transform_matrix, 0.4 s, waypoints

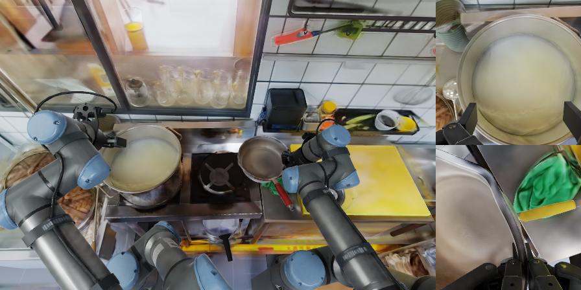R 378 -307 236, 15 25 -96, -50 -82 -29, 5. L 374 362 422, 46 -1 -89, -3 -100 0, 88. Camera -88 -2 1091, 57 -2 -82, -1 -100 1
right matrix: 0.855 -0.495 0.151 0.378 -0.518 -0.818 0.249 -0.307 0.000 -0.291 -0.957 0.236; gripper: 0.005
left matrix: 0.889 -0.026 0.457 0.374 -0.023 -1.000 -0.012 0.362 0.458 0.000 -0.889 0.422; gripper: 0.088

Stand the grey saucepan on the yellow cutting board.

right matrix: 0.843 -0.514 0.159 0.323 -0.538 -0.804 0.253 -0.427 -0.002 -0.299 -0.954 0.323; gripper: 0.000
